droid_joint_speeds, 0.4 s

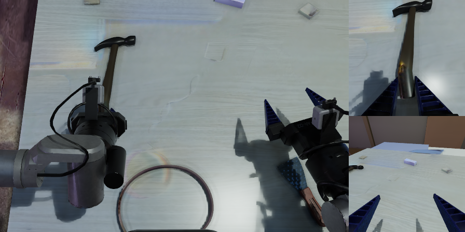R joints 4 -37 -30 -137 -60 56 -95, 439 -312 192, 93 27 -25, 28 -96 1, 103. L joints -75 58 -70 -129 35 88 -4, 446 121 74, 71 1 -70, 1 -100 0, 32. Camera 146 -5 902, 33 -6 -94, -1 -100 6

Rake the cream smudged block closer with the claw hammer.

[0.00, 0.00, 0.00, 0.00, 0.00, 0.00, 0.00, 0.00, -0.02, -0.14, -0.07, 0.29, -0.22, -0.19, 0.09, 1.00]
